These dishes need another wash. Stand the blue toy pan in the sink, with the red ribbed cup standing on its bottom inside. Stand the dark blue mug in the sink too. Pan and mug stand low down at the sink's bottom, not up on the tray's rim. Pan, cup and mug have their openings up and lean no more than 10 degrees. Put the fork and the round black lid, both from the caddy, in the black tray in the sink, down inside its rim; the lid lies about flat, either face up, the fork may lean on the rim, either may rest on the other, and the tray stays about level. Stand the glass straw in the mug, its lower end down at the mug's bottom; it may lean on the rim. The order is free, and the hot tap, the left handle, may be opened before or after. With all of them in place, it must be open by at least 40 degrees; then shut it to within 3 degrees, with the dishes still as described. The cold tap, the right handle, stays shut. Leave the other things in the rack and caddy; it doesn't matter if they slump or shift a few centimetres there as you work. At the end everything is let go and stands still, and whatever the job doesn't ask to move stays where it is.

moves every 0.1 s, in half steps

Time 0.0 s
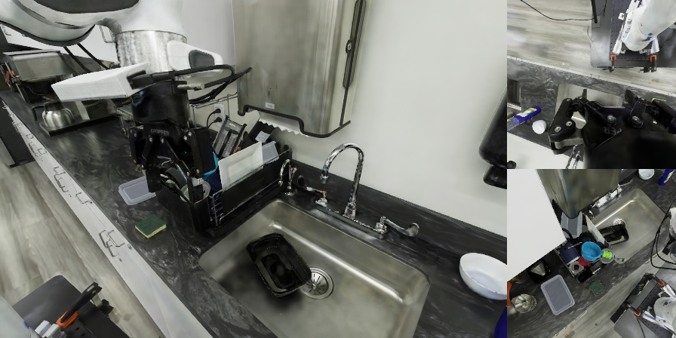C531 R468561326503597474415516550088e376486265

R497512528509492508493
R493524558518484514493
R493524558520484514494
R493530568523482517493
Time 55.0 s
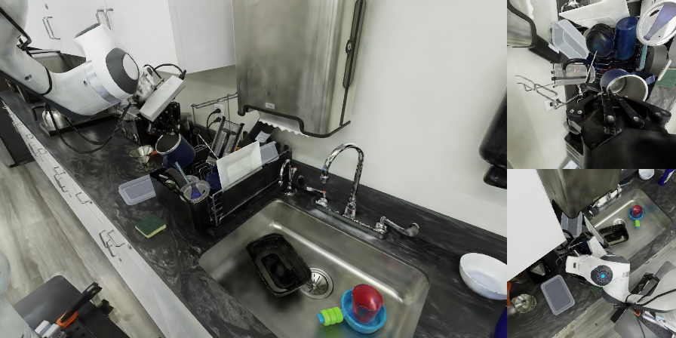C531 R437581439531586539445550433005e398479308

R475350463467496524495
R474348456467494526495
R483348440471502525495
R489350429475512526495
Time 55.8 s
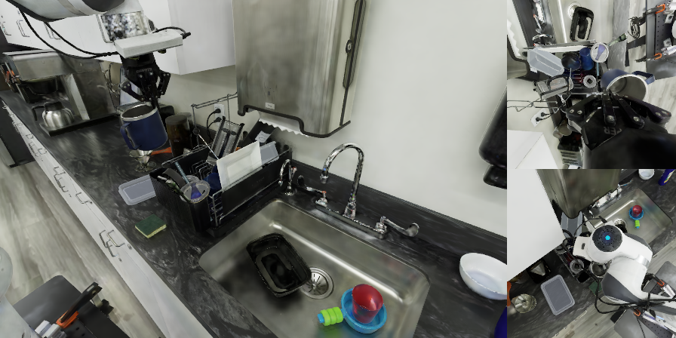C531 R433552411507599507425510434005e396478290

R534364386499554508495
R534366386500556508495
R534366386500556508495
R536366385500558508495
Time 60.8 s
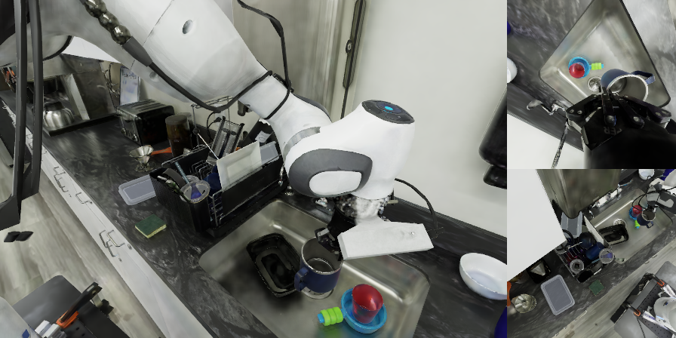C531 R546619342502599514400503491005e442496313

R580642356498508491495e589574492
R569628362496508491495e580570489
R551600392497506493495e563558490
R536560440499502496495e540540495
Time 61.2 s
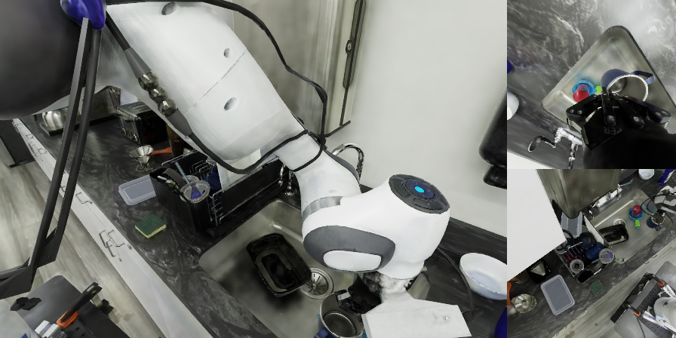C531 R553635323505599511400505495005e452504311

R528524483
R523502508
R520496514
R514498511
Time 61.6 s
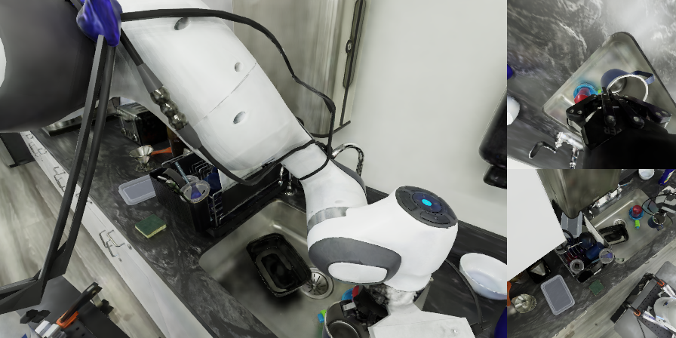C531 R555638320505599511400506495005e454506310

R511502508
R507504505
R506506501
R505506497
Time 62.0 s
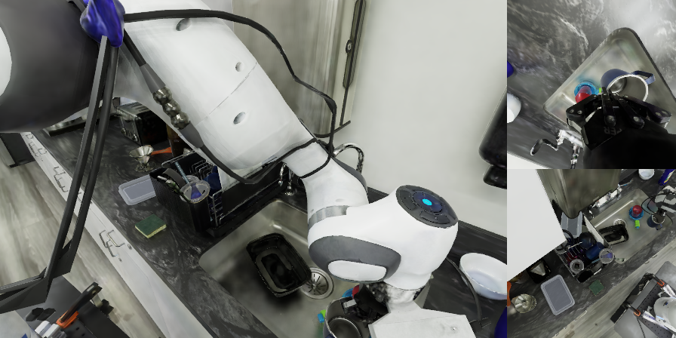C531 R556638321506599512400507495005e454506311

R505504495
R503502496
hold
hold
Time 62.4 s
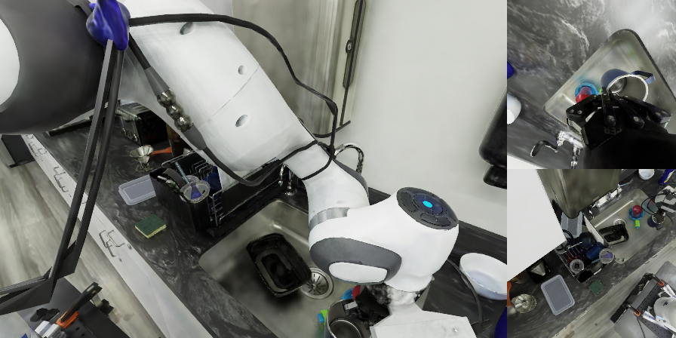C531 R556639321506599512400507495005e455508312

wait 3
R503526505493500507495
R508556510485500513495
R512570512481500517495
R512590510481502517495
R513592505481502515495
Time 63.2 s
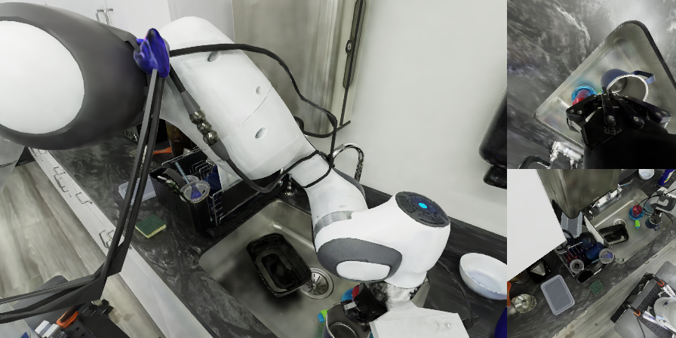C531 R557648324501600506400502493005e459514316

R511582498485504513495
R510570492488504510495
R506556489493504507495
R504544491495502505495
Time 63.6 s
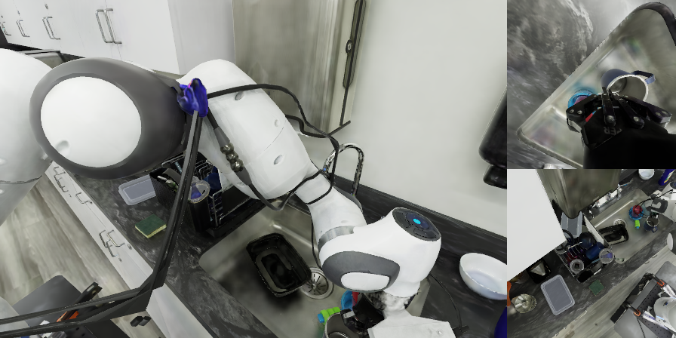C531 R558659324498600502400498493005e464523319

R502534490495502505495
R501528492497504504495
R501524492
R501522492
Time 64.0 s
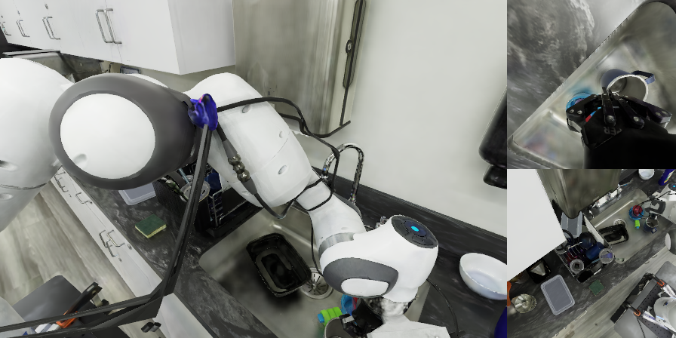C531 R558663324497600501400497493005e465526319

R501522494
R501518494
R503516496
R503516496
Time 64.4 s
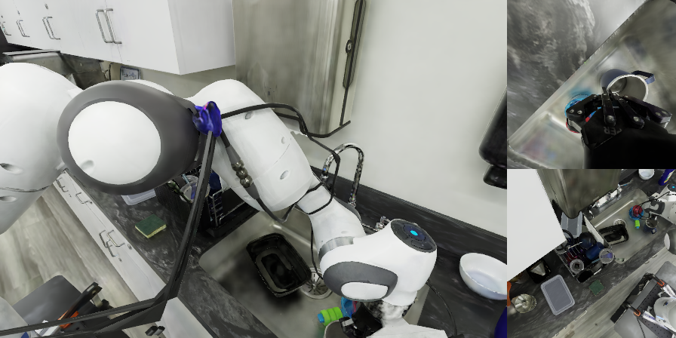C531 R558665323497600501400497493005e466528319

R502512498
R500510498
R500508498500504502521
R500506498500504502521
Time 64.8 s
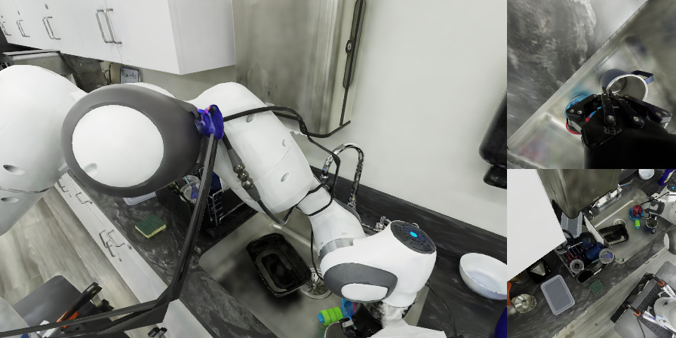C531 R558665323497600500400497493010e466529319

R500506498500504502520
R496508497500504502511
R494510497
R494510497
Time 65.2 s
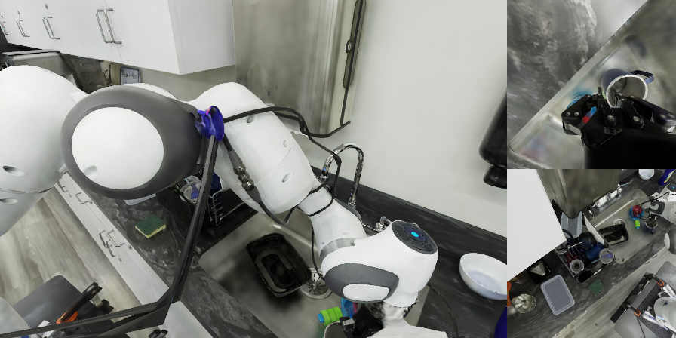C531 R559665323497600501400497494026e466529319

R494508497
R498504500
hold
hold
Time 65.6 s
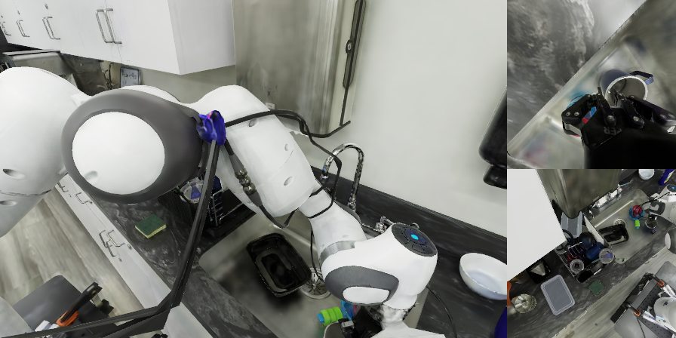C531 R558666323496600500400496495026e467529318

hold
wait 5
R498452500
R498404500
R474370518500498500500
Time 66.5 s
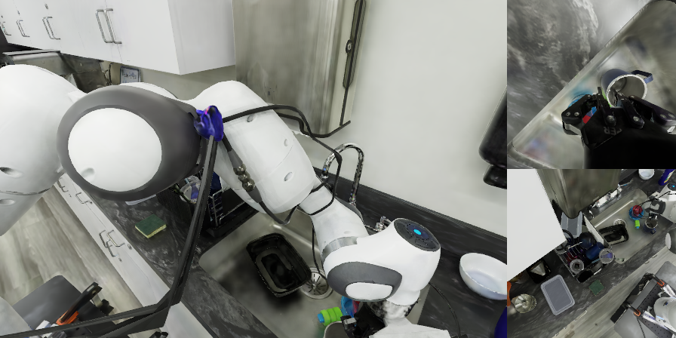C531 R560662323497600500400497494026e465527318

R447348535500496502500
R406356555500492502500
R406398543500494502500
R387414548500492502500
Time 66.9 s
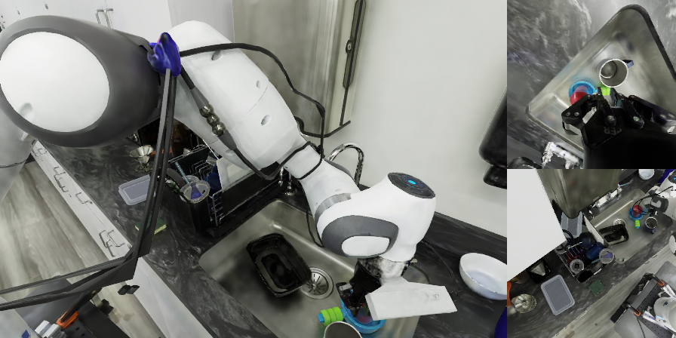C531 R555644332498600501400498490026e457514320

R377420548500492502500
R368414554500490502500
R362402563500490500500
R390420542500492498500
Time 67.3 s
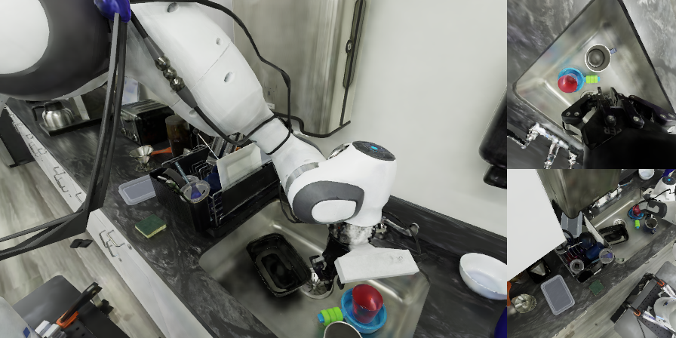C531 R541634342496600499401496485026e447503321

R388418542502492498500
R384418543502492498500
R374412551502490500500
R364404562502490500500
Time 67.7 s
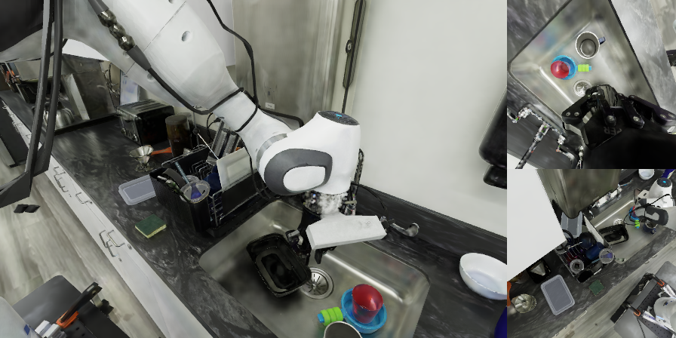C531 R529624351497600499402497480026e436494320

R390424542502492500500
R388422542502492500500
R386422542502492500500
R376414554502490500500
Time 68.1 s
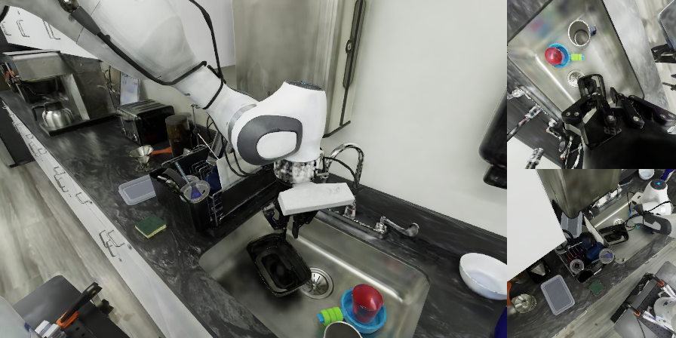C531 R516613360498600498403497475026e425487316

R366406564504488501500
R361402569504488501500
R359402567504488501500
R362404563502488500500
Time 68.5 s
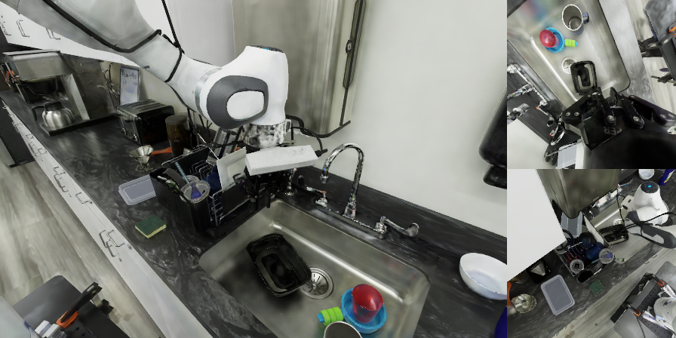C531 R502601371498600499405497470026e415482311

R366408560502488500500
R368410561502488500500
R371412559502486500500
R373412559502486498500
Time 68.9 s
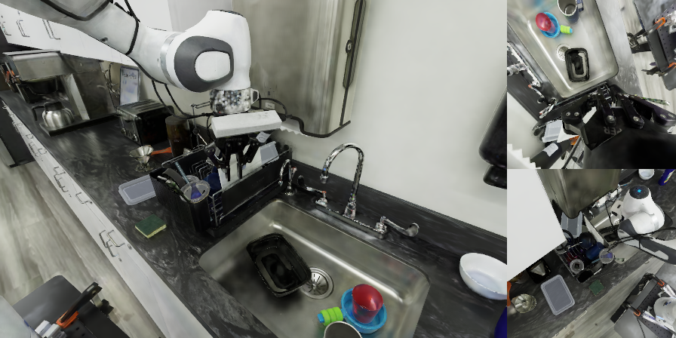C531 R485587384498600499407497464026e406480305

R377412560502486498500
R380410563502488500500
R384408565502488500500
R387408568502488500500
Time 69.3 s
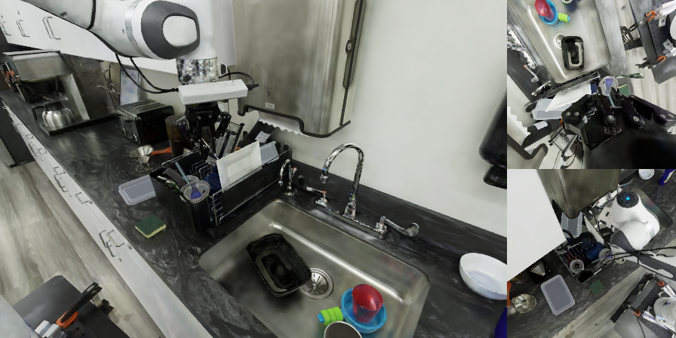C531 R466573396499600499410499457026e400479301

R396428566502486500500
R403446559502484502500
R410462554501482504500
R436478537499488504500
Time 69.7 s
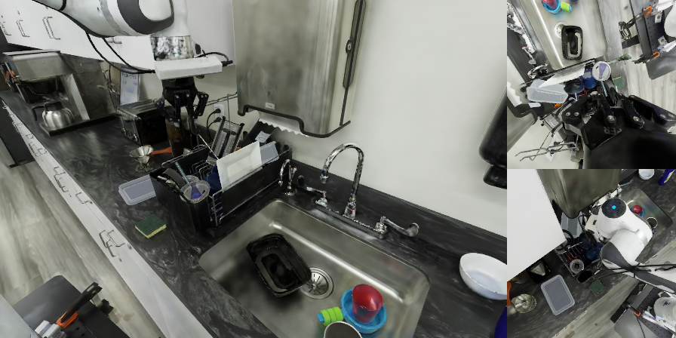C531 R452564405501600499414500450026e397478301

R445512534501482504500
R451544533501476504500
R450566537501470504500
R459564533501472504500
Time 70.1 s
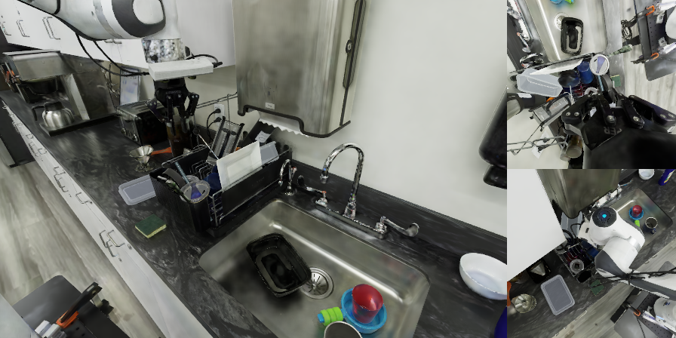C531 R447566409501600499418500443026e397479302

R467566526504474503500
R474558519504476503500
R479554514504478503500
R480548510504480501500
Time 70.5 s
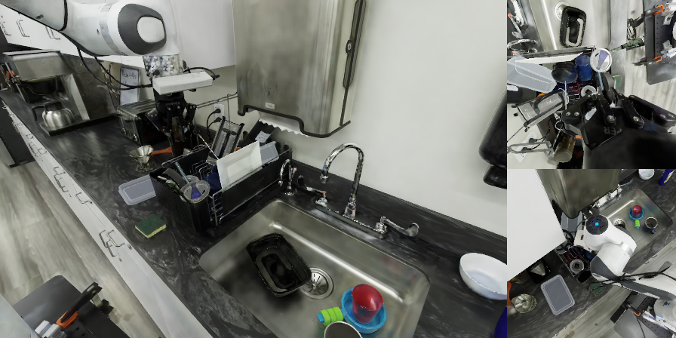C531 R443575413500600498424499435026e399479306

R482540509506482501500
R484534507506484501500
R485530503504484501500
R485528503504486501500
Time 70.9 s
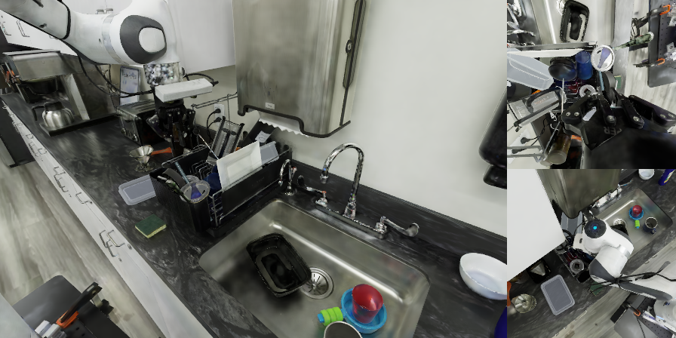C531 R442579414500600498428499431026e399480308

R485528503504486501500
R487528504504486501500
R489524504504488501500
R489518502504490501500
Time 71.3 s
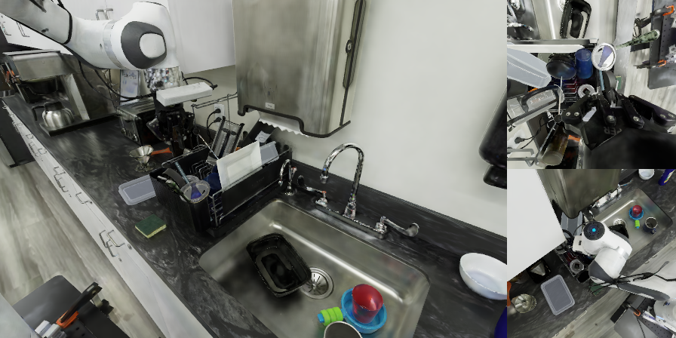C531 R441582415500600498430499429026e400480309

R492514500504492501500
R492510500504494501500
R492510499504494501500
R492510499504494501500
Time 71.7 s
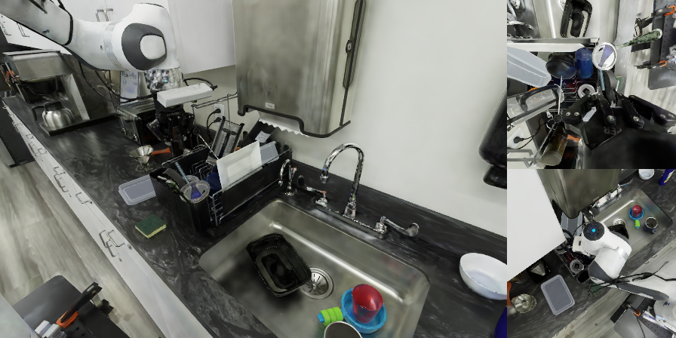C531 R441583415500600498431499428026e400480309

R492508499504494501500
R493504497
R494500497
R497496495
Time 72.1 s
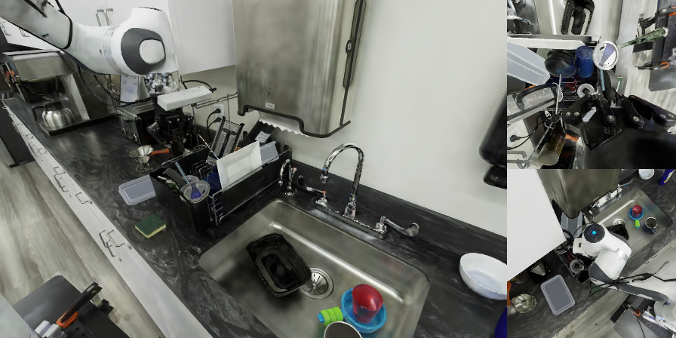C531 R440584415501600499433500426026e400480309

R497494495
R497492495
R498494498
hold
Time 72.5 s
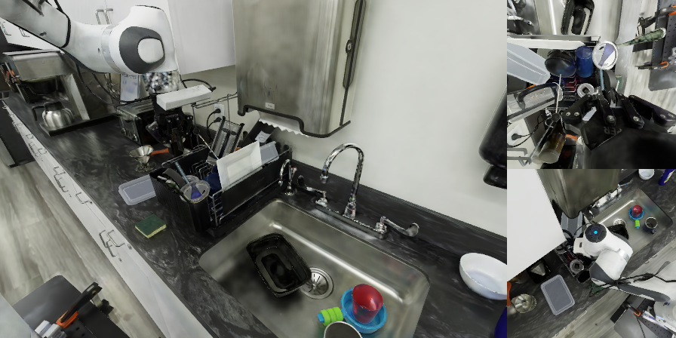C531 R440583415500600500433500426026e399480308

hold
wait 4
R497522504
R493538505500502500500
R492548509
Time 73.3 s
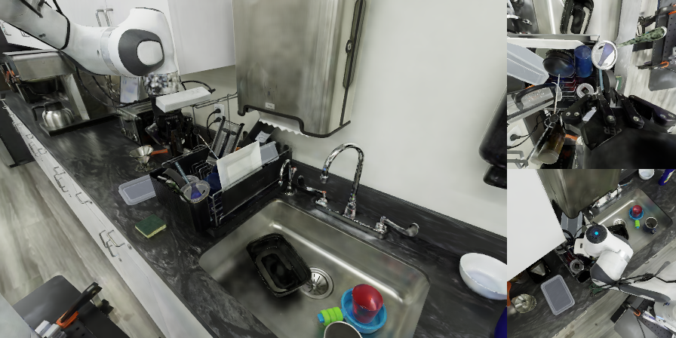C531 R439585414500600500433500426026e399480308

R492552511
R493544513
R495538513
R497530516
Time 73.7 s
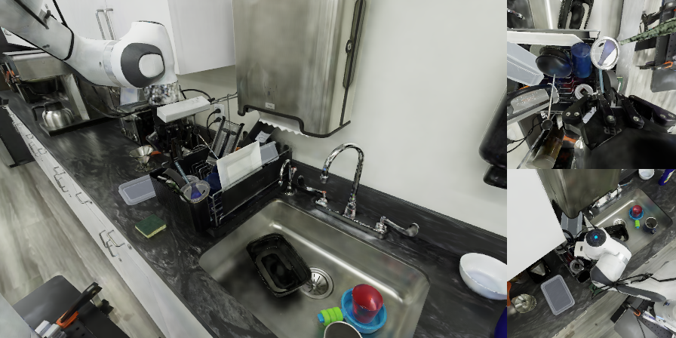C531 R438591415500600500433500425026e400480310

R497528514
R495526513
R495526513500506500500
R495524513500506500500
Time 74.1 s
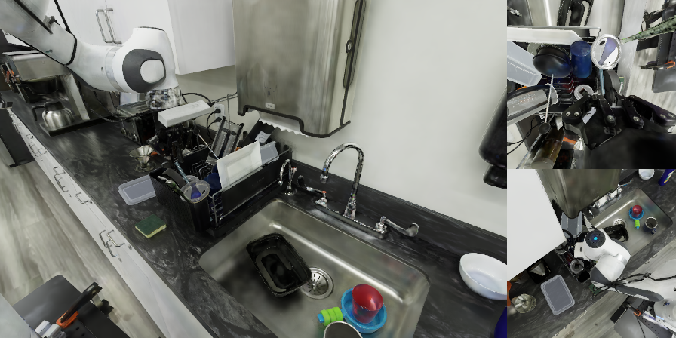C531 R438594415500600500433500425026e401480311

R495520513500506500500
R495516513
R498512512498506500474
R498510512498506498474
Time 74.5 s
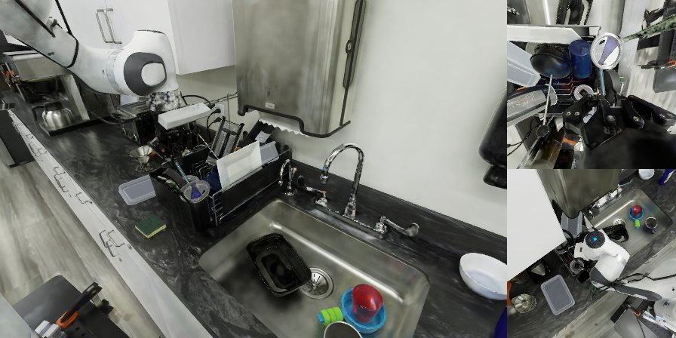C531 R438595415499600500433500426023e401480312

R498508512500504498477
R498506512500504498486
R500506510500502498491
R500506510498500498491
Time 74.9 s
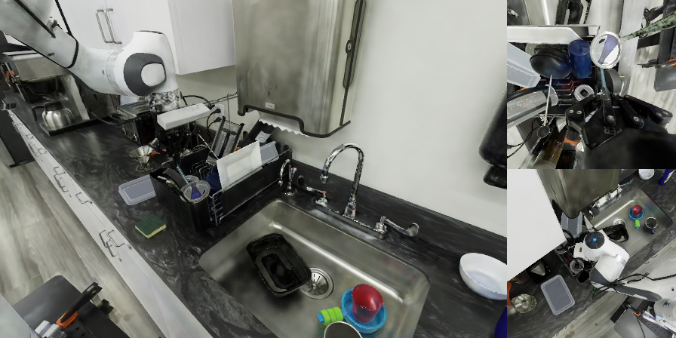C531 R438595415500600500432500427009e401480312

R500506508498500500491
R500506508
R500506508
R500506508
R500506508
R500506508
R500506508
R500506508
R500506508
R500506508
R500506508
R500506508
R500506508
R500506508
R500506508
R500506508
R500506508
R500506508
R488488518
R476470528
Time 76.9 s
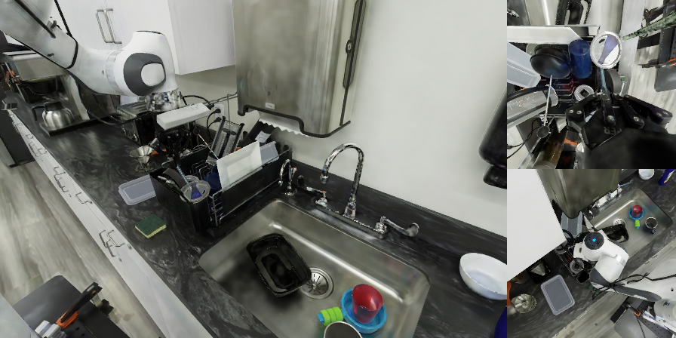C531 R438595416500600500431500427009e401481313

R455438544
R434410561
R421388560
R422376556
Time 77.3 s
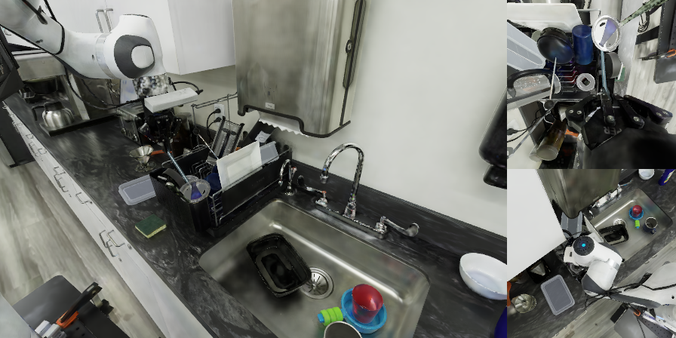C531 R430587424501600501431501427009e400481314

R430368548497500504491
R435364541
R465358503502500511491
R489354470507500516492
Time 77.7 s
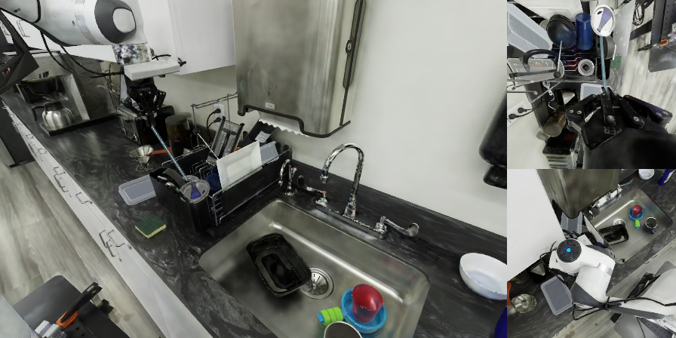C531 R418567432499600503431502428008e398480313

R515354434512500521492
R528350408516498523492
R524386415511496516492
R528394404512502514492
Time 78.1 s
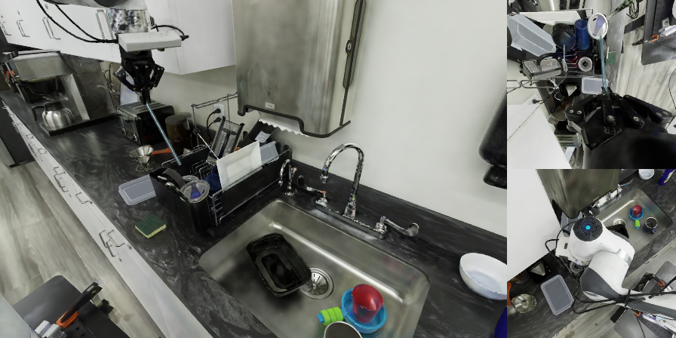C531 R421548426491599510429501430008e395479303

R528404395510508514492
R540406377508522512492
R552406363508532510492
R536430387507526507492
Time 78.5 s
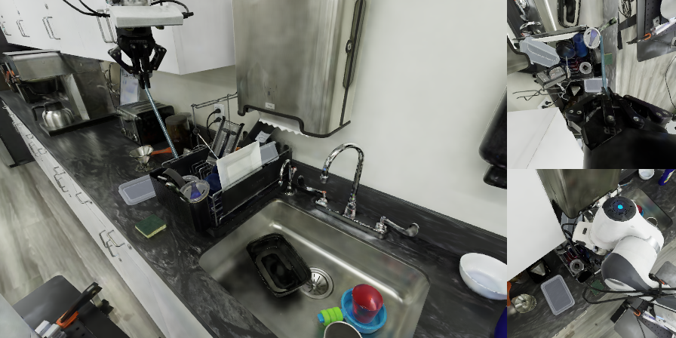C531 R428537416489598515422501437008e392478294

R514458417505516507492
R494484446501506506492
R487498463499500506492
R489502470499498506492
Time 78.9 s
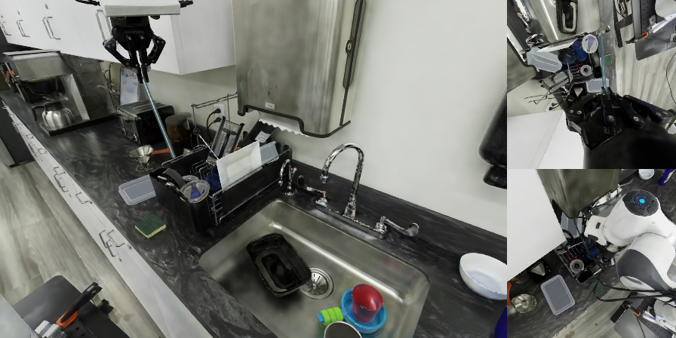C531 R431532409490598518418502443008e389479288

R491498472
R493494474
R496492479
R499492485
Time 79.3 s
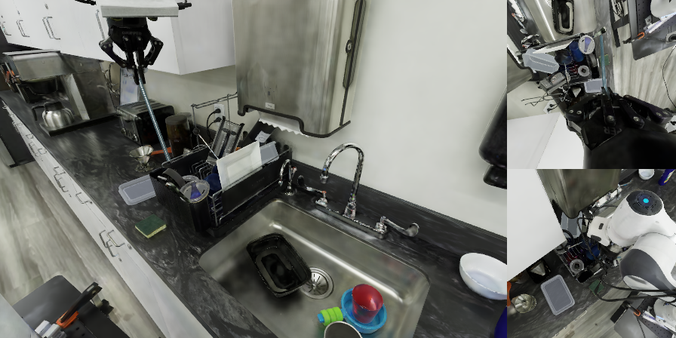C531 R429532406488598517417499444008e389479286

R500496492
hold
R501504504
R501504506
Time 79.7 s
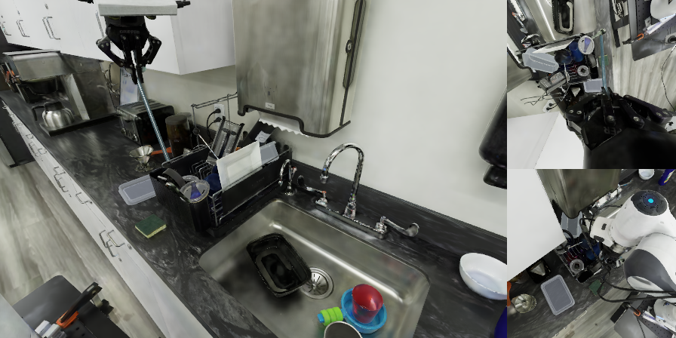C531 R429531405487598518418500443008e388479285

R503502507
R503500507
R503500507
R503500507
R503500507
R503500507
R503498507
R503498507
